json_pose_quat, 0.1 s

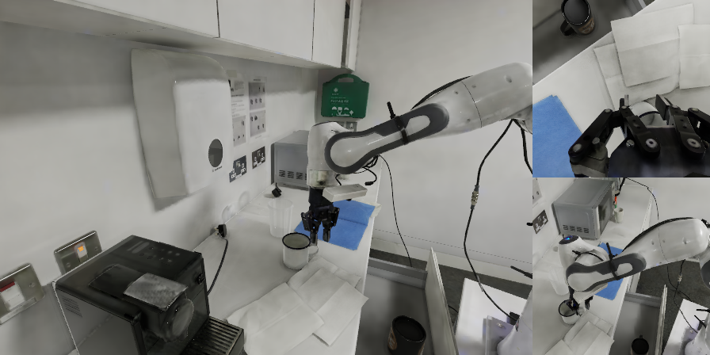R 533 176 118, -13 17 -98, 30 95 12, 45. Camera 221 785 563, 61 -71 -34, -76 -65 -2
{"arm": {"position": [0.533, 0.176, 0.118], "rotation": [0.075, -0.146, -0.984, -0.073], "gripper": 0.045}}

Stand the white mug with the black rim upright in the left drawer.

{"arm": {"position": [0.602, 0.211, 0.124], "rotation": [0.021, -0.068, -0.997, -0.017]}}
